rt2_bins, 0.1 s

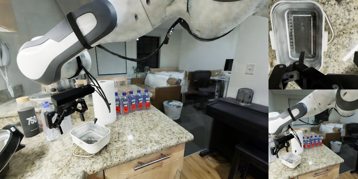R 573 448 141, 5 -9 -99, -51 85 -10, 88. Camera 99 383 401, 87 -42 -24, -44 -90 -2

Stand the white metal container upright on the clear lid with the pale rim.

0 128 128 128 128 128 128 0
